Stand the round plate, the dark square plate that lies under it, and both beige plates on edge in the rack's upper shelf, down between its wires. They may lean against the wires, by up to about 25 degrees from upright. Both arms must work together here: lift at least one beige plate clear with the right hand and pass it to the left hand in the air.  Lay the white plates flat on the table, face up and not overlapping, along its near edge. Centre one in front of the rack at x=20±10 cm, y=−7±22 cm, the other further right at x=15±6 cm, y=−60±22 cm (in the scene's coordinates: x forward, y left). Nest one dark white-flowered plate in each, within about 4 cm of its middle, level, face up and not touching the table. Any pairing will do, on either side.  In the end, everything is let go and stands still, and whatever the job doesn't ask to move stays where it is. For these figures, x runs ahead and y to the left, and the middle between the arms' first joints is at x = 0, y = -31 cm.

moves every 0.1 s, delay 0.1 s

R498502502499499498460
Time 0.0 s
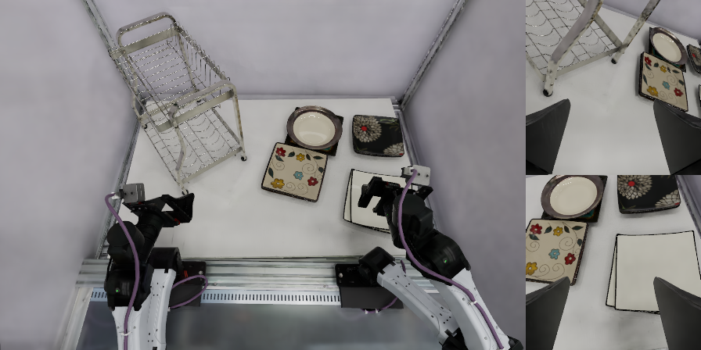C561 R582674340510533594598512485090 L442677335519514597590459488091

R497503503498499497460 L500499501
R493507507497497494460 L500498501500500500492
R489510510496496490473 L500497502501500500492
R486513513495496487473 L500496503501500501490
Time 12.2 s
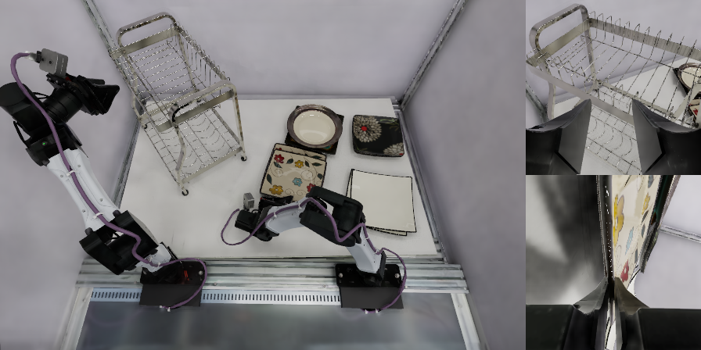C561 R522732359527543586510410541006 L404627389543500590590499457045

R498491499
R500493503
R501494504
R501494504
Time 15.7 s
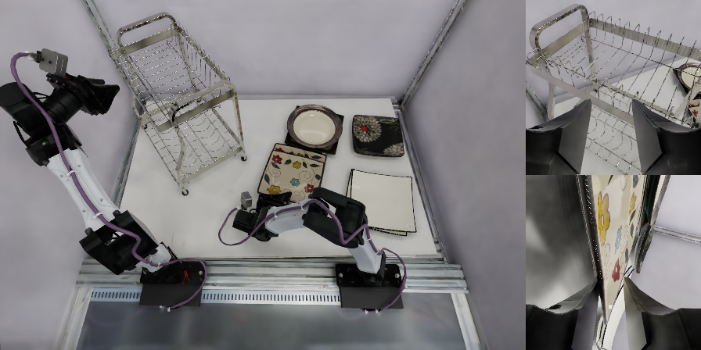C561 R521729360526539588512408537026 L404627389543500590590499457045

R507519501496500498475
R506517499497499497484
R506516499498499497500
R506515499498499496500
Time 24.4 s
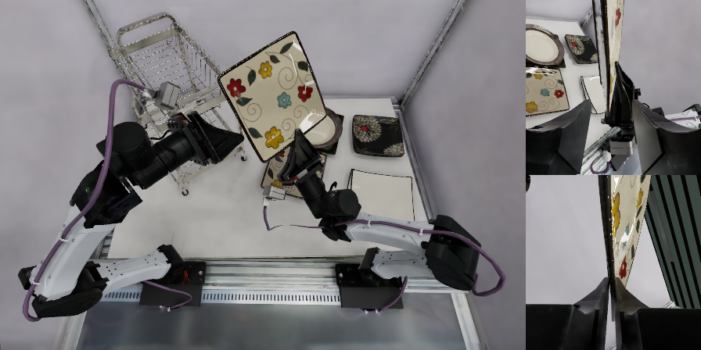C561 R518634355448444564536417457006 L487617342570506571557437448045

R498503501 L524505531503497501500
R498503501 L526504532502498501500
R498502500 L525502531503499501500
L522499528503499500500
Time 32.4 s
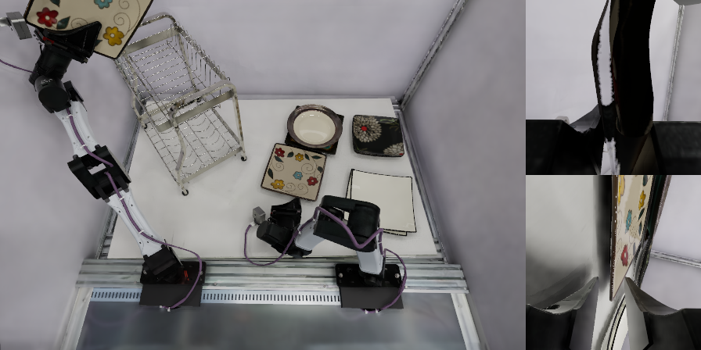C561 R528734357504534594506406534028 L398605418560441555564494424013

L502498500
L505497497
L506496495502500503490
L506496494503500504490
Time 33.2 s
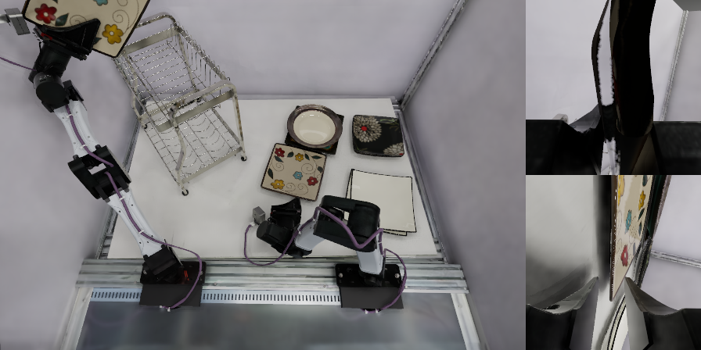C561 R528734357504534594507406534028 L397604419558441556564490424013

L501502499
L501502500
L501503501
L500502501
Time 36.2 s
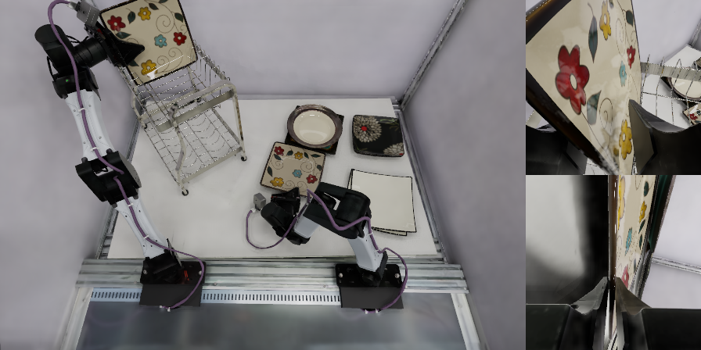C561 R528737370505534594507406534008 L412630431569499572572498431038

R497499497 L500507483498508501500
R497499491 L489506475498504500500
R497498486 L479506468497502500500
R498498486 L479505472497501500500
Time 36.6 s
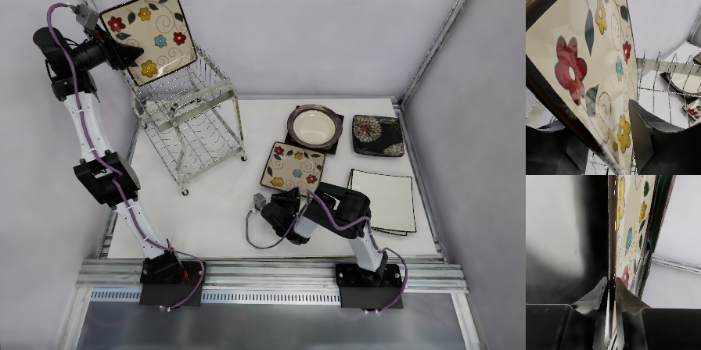C561 R528737370505534594507406534008 L409631427570499572572500430038

R498494483 L476501471498500500500
R501489482501500499494 L477503470498500499500
R503487484 L479509475496500498500
R506473484506501497494 L489506471494500496507
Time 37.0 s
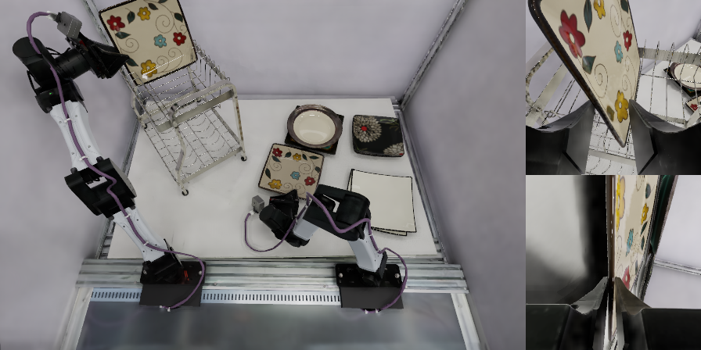C561 R526738367502536593508407535008 L401629418566499575575502434038

R508461485511501496494 L501503470493500495507
R510450482514499497494 L520503470490502492506
R510440482517499499494 L530500471489503491500
R511434482519499502494 L535500474488504490500
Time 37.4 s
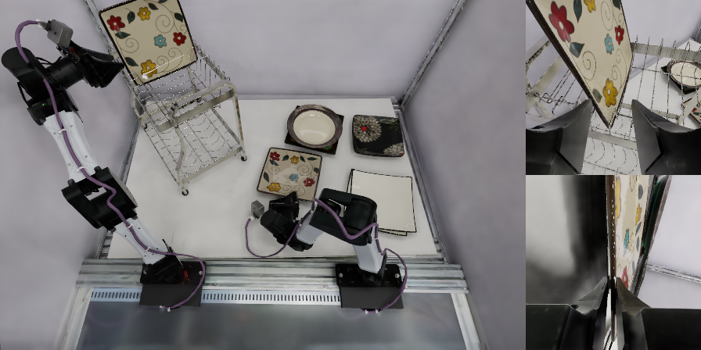C561 R526733363496534594500406534008 L404626408565499576576502435045

R510442488518503505494 L526508485487503490500
R511438488519503508494 L527513489485503489500
R513436487519503509494 L527516490484502487500
R516432482519501509494 L532518487482502486500
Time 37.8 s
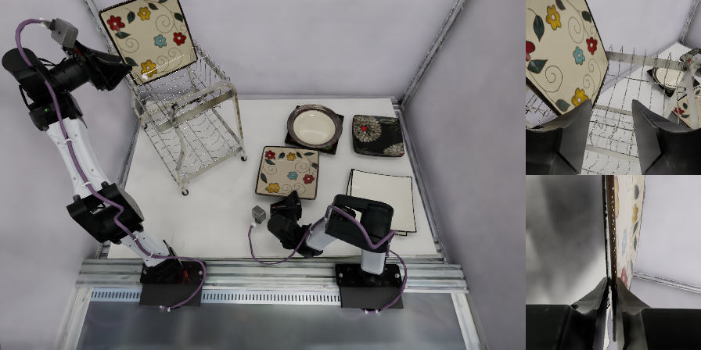C561 R525724360488527596497404527008 L413622401567499575575499433045

R514438485517503510494 L526515489484502488500
R512437487518503512494 L527509487486502489500
R513438488517501511494 L528510486485501489500
R515436486517499510494 L533514485483501487500
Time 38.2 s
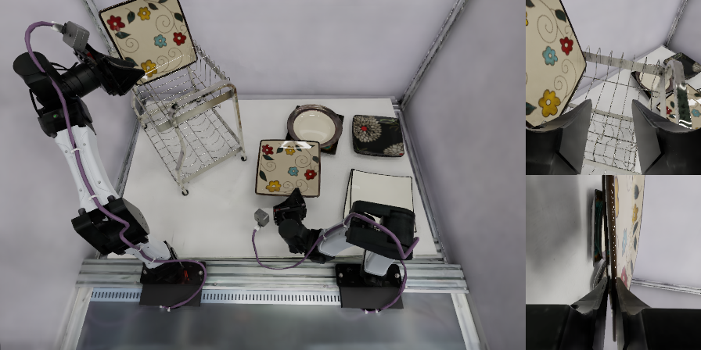C561 R525711356480515597496401515008 L424621394568499573573490432045

R514443489515500511494 L526514490484501489500
R509441491515498513494 L526513489484501489500
R506443493515496512494 L526514489484501488500
R506441492516494511494 L532517486482502487500
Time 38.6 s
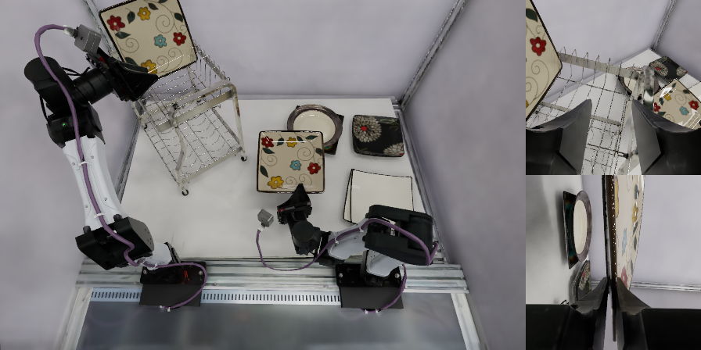C561 R527699354477504597497400503008 L435619388569499572571483432045

R503447492514493512494 L525516490484502489500
R499445494514491513494 L524512489485501490500
R497445495515490512494 L525513489484501489500
R495441497516488511494 L531516486482501488500
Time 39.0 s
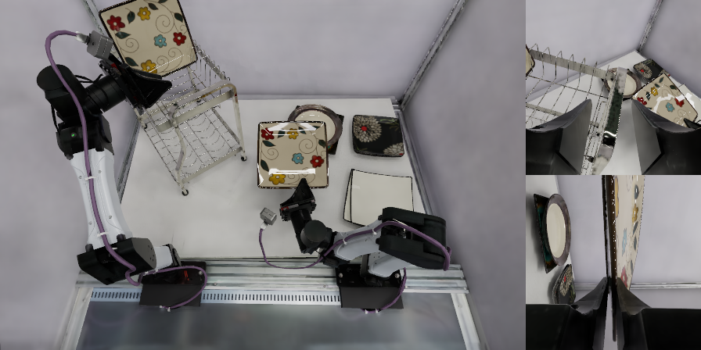C561 R527688353472495596498400494008 L444617381570498571569476431045

R495448496515489511494 L524516491483501490500
R495444497516488512494 L523514490484501490500
R494439497517487513494 L524515490484501490500
R492432497519485514494 L530518487482502489500
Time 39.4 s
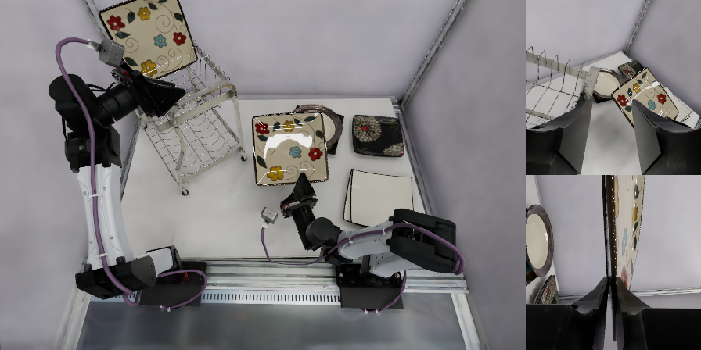C561 R526681354465488593497401486008 L454617373572497570565469431045

R493435496517487516494 L524516491483501490500
R491431495518486516494 L523514490484501491500
R489428494519485515494 L523515490483501490500
R489422494521483515494 L529518487482502490500
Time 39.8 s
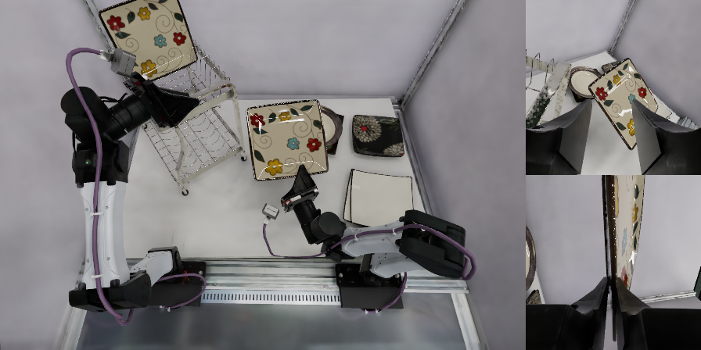C561 R524673356459480589500402478008 L463616364574495567561462431045

R492428492519485515494 L523517493483501492500
R493424490521484515494 L522515491484501492500
R493423488521484514494 L522515492484500492500
R494420488522484514494 L526518490483501492500
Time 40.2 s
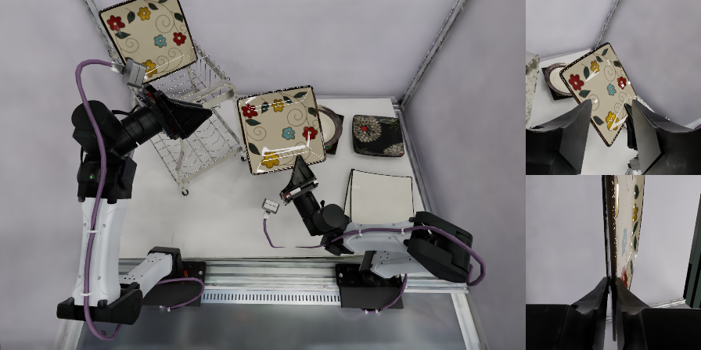C561 R521664358452472583503405470008 L471615356576493565555454431045

R498427485520486515494 L518517498485500494500
R501430483519487516494 L513516504486499495500
R503431482518488516494 L512517507486499496500
R505430483518489516494 L515518504486501496500
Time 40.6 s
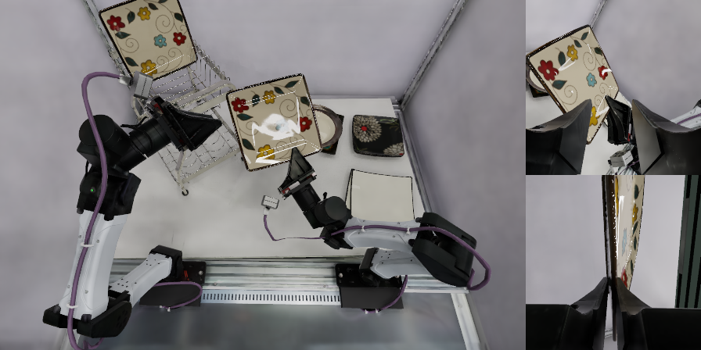C561 R518659359446468578506406465008 L475615350576491564552448432045

R508427483519490517494 L516517502486502497500
R511431481518491518494 L512515505488501498500
R512432480518491519494 L511515507489500499500
R513433479517492518494 L511516508489500499500
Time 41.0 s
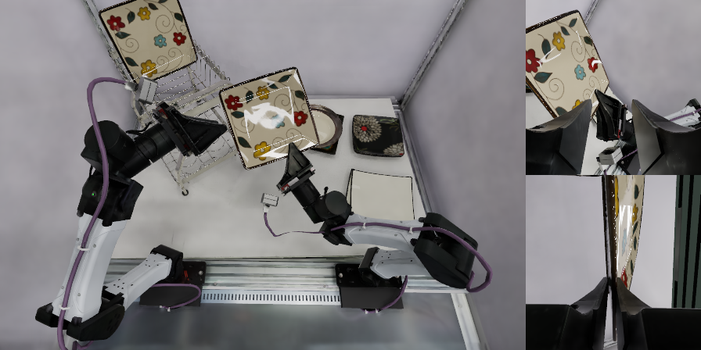C561 R516655360442466574506407463008 L478615347577491564549444433045

R513432480517492519494 L512516507489501499500
R514430480517493519494 L512516506489501499500
R516432479517493519494 L511516508490501500500
R517433479517493519494 L512517508490502500500
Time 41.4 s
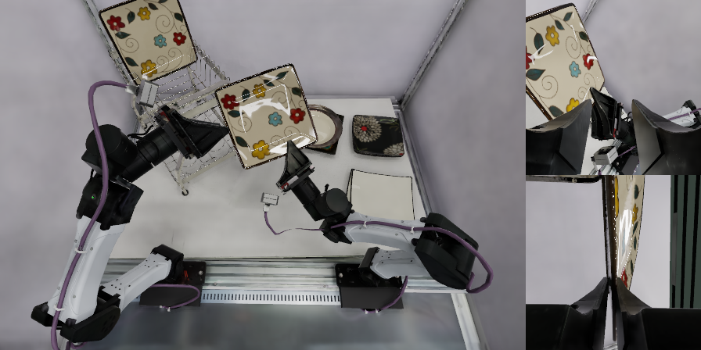C561 R515653360439465571507408461008 L479615345576490564547442434045

R517433479517493519494 L512517508490502500500
R517434479516494519494 L512517509490502501500
R517435478515494520494 L511515509491502501500
R518437477515495520494 L510515511491501501500
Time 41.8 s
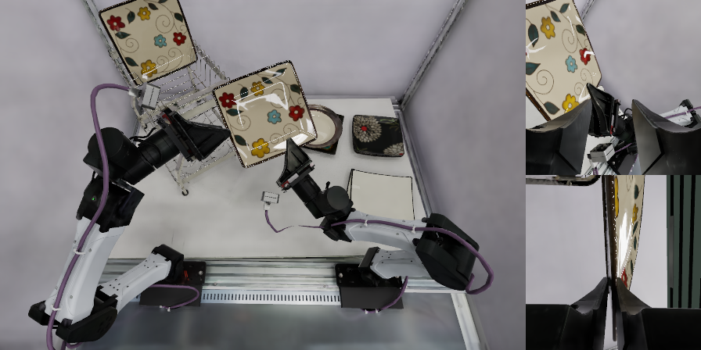C561 R515651361438464569508409460008 L480616344577490563546440435045

R519439477515495520494 L509515511491501501500
R519439478515495520494 L509515511492502502500
R519439478515495520494 L509515511492502502500
R519441479514496519494 L508513508493502502500
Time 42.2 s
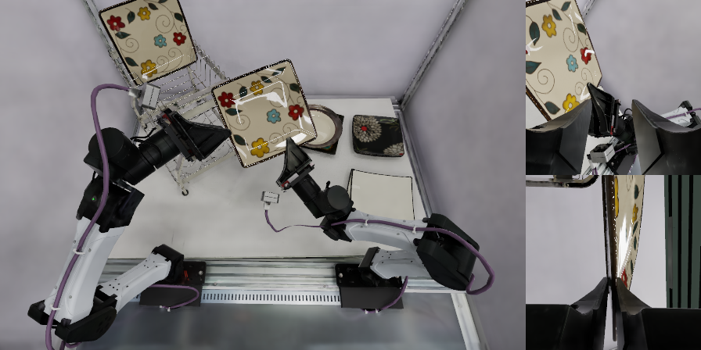C561 R515648360437461567510410458008 L480616344576491564546439436045

R518450481512497517494 L507511507494502501500
R516465486509498514494 L505507503496501501500
R511482492506499510494 L502501499
R505494497503500505494 L501499497
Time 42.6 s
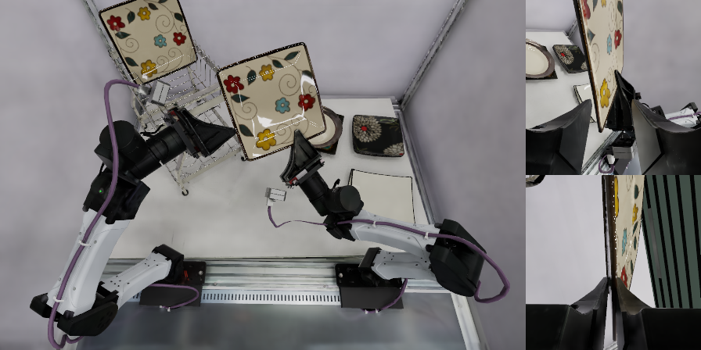C561 R519636356441448562522416451008 L482620348577496564547435440045

L499496498
R497505501 L498496498
R496508503 L498496498
R496510504498500498494 L498496498
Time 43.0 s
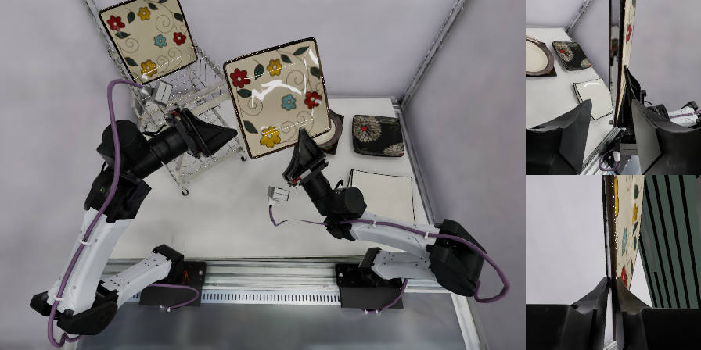C561 R520633355444443560527419448008 L482620347577497564547435440045

R496509503498500498494 L499497499
R498506502 L500498500
R500504500
R500503500
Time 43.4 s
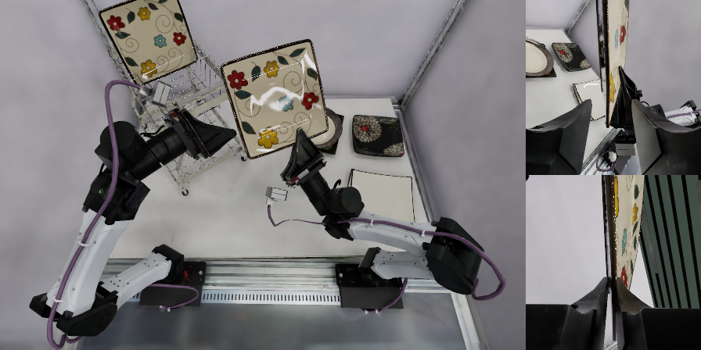C561 R519634356443444561526418449008 L482620347577496563547435440045

R500503500
R501503500
R501503500
R500503500
R500503500
R500502500
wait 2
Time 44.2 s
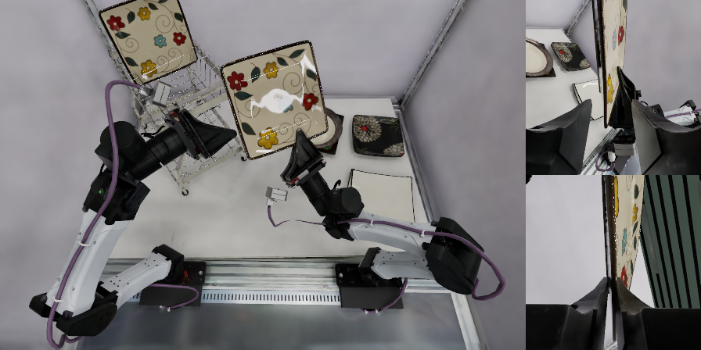C561 R519635356443445561526418449008 L482620347577496563546435439045

L499498501
L499498501
L499498504501501500500
L499498507
L504498514501504500500
L508498520501505500500
L517498524500505500500
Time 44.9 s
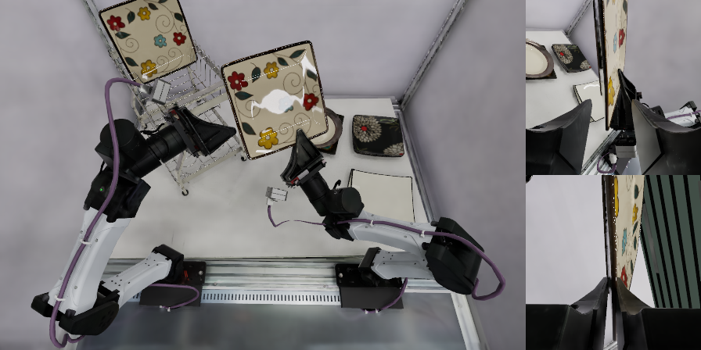C561 R519635356443445561525418449008 L483619350578496563546436439045

L524497524501505500500
L529494521502503499500
L531492519502502499500
L529488518504500498500
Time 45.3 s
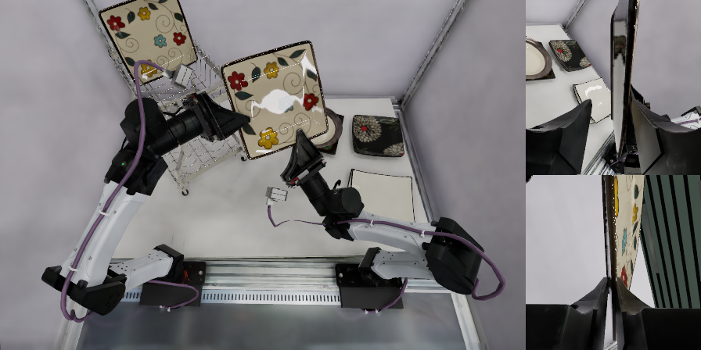C561 R519635356443445561525418449008 L491622358581500559545434439045

L525488521504498498500
L515492516503497499460
L506493510503497499460
L499493504503498499469
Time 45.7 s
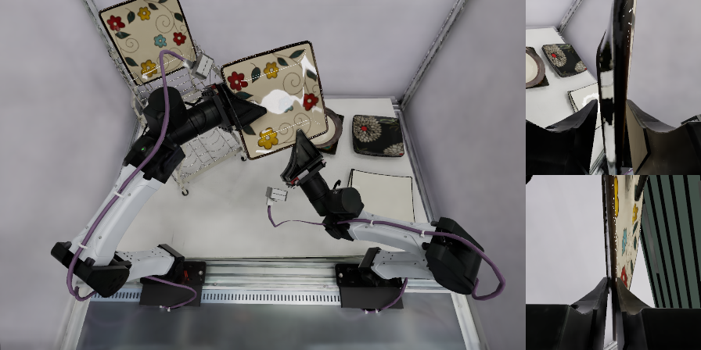C561 R519635356443445561526418449008 L499621364581499558544434438013

L497492502503498499488
L497492502503498499488
L497492502503498499488
R500500500500500499521 L497492502503498499490
R500500500500500499521 L497492502503498499490
R500500500500500499518 L497493502503498499490
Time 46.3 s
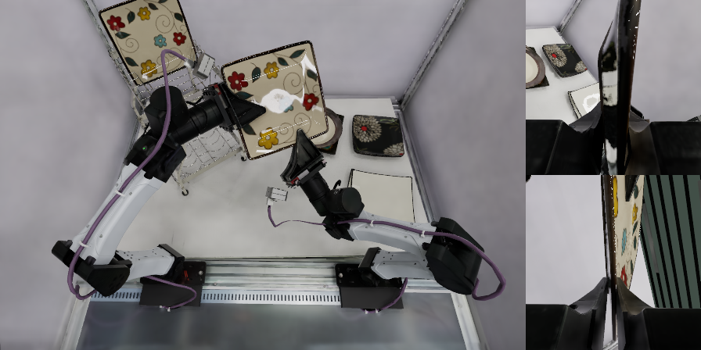C561 R520634355444444561526418449018 L499621364581500558544434439013

R497506504 L497491500504499498490
R497507505498501498500 L498492500503499499490
R497507504498501498500 L498492500503499499490
R497507504498501498500 L498492500503499499490
R500510501498501498500 L498493500503499498490
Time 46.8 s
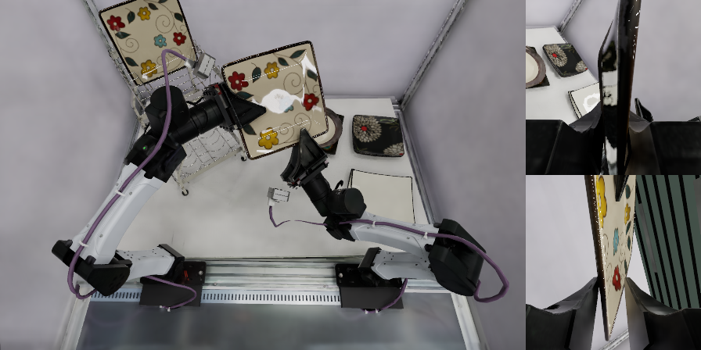C561 R520633354444443560528419448028 L499621364581500558544435438013

R502512498499501498500 L498493500503499498490
R510521489498501497500 L498493500503499498490
R517529482498501497500 L498493500502499498490
R521539487495502496500 L494491504503499498490
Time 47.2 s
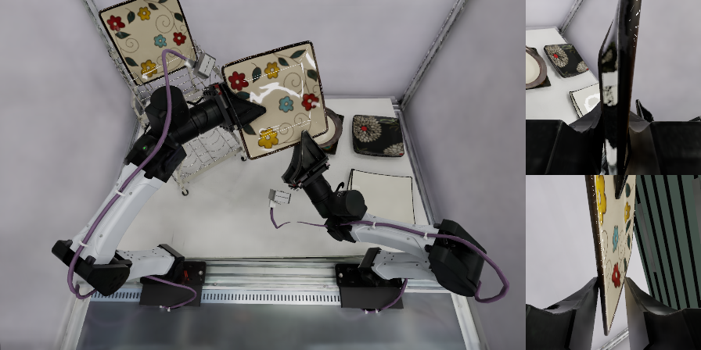C561 R523636351444442559528419448028 L499621364581500559545436438013

R521546499491503494500 L491489507504499498490
R513539508491504494500 L491489507504499499490
R506548522486504490500 L488485509505500498490
R501556534482504487500 L488482508506503498490
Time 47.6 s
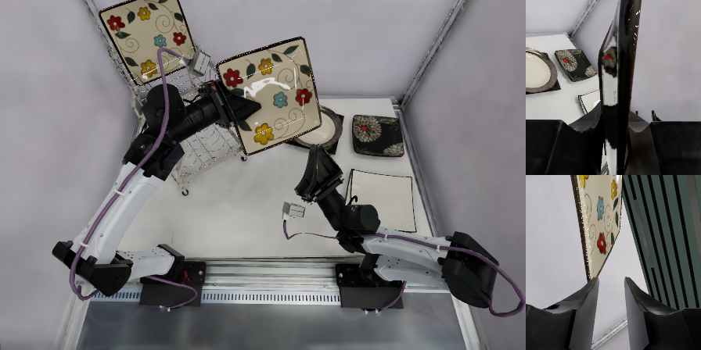C561 R530639347446440559529421446028 L496622367578500563549438439013

R500567542477504485500 L485477509507504498490
R493563535479502485500 L491476502507505498490
R491567535477500484500 L491474500508507498490
R492571537475500483500 L490474500509508498490
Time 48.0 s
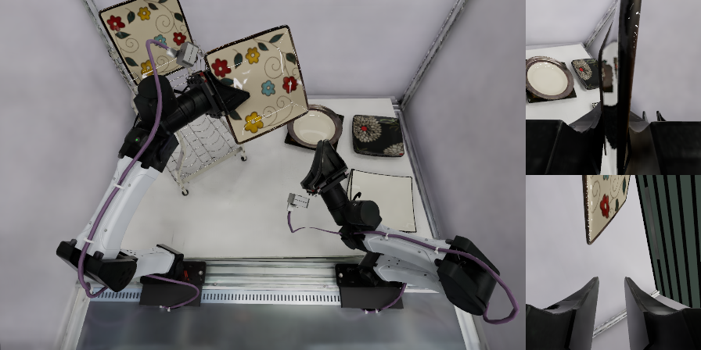C561 R535644355449445566524417450028 L489620375573500568554441441013

R493567533477500484500 L494477496508510498490
R495572535475501484500 L489477502508508499490
R491566527477499486500 L496479498508508498490
R495571532474500485500 L492475500509509499490
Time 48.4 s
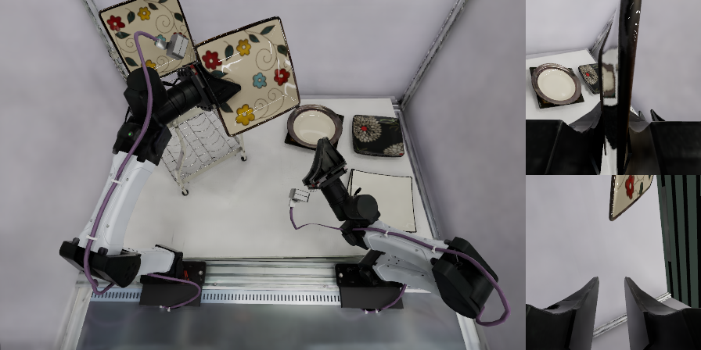C561 R536652362447456572518411458028 L483618379573498568556444439013

R501575535473502485500 L487473503511508499490
R500569530475501487500 L491474500510508499490
R501573531474501487500 L488474502511507499490
R499563523477500489500 L496478496509508499490
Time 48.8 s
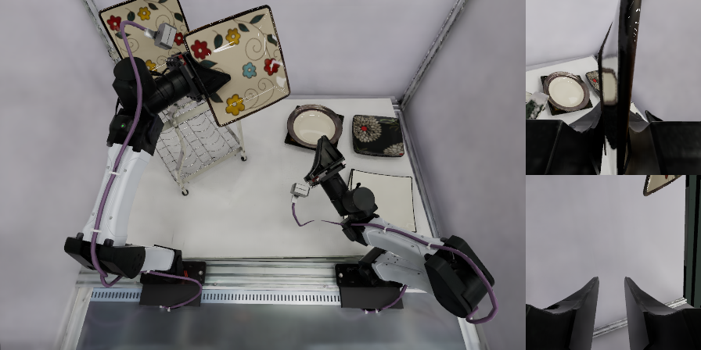C561 R538659368447466577512407466028 L478615384572496569557448437013

R505567527475501488500 L492477499510509500490
R508571530473502488500 L485475504511507500490
R511576534471503487500 L479474509512506501490
R507567527474501489500 L486478504510506501490
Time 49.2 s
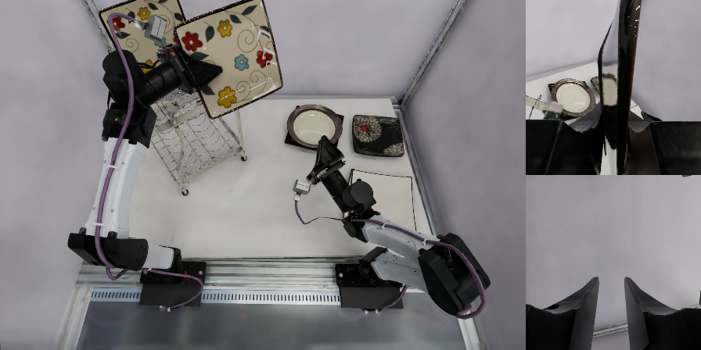C561 R541670375447480582503402479028 L471611388573492568558453433013

R508564524474501490500 L487480504510507502490
R510562523474501491500 L486482503509507502490
R515567528472502490500 L480481506510507503490
R518574529469503489500 L474482511510505503490
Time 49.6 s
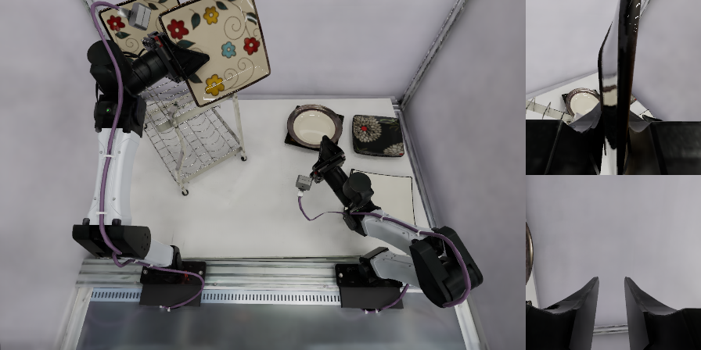C561 R544677381448492585497401489028 L465608393573489568559459430013

R520576527469503490500 L473485512510505504490
R520576524469502490500 L475488511509505505490
R513565514474501492500 L487492503506506503490
R515564512474501492500 L486493503506506504490
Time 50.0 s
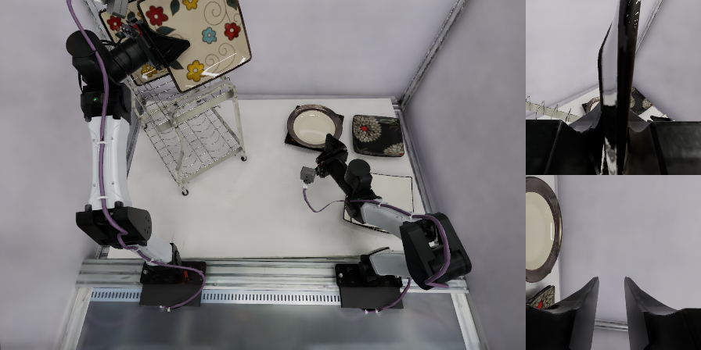C561 R550688390452510587490401506028 L454605400572486568562468428013

R516564511474501492500 L484495504506505504490
R522569516472502491500 L477494509506505505490
R520563510474502492500 L481497508504503503490
R519565507473501492500 L480501509503503503490
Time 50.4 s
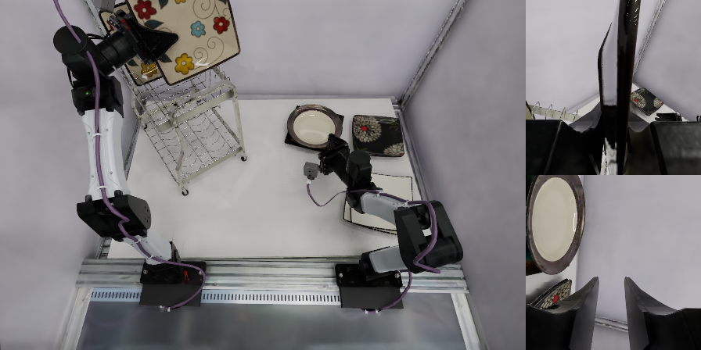C561 R555697397455523586485403518028 L447603404573483566563478425013

R519565506473501492500 L481504509502503503490
R525570510471502492500 L476503511503503504490
R522565503474502493500 L480501509501502502490
R518565500474501494500 L477504511501501502490
